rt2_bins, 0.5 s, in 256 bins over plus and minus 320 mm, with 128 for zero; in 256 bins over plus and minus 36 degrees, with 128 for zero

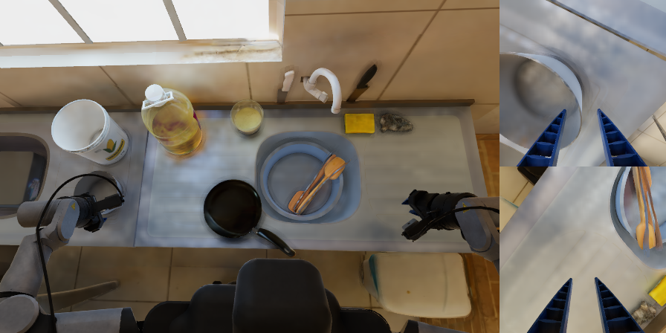R 308 -437 110, 18 17 -97, 70 67 24, 30. L 285 566 61, 16 7 -98, -89 -42 -18, 41. Camera 150 -15 1054, 29 7 -95, 2 -100 -7

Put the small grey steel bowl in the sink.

0 128 128 128 128 128 128 179 129 128 125 128 128 128 154
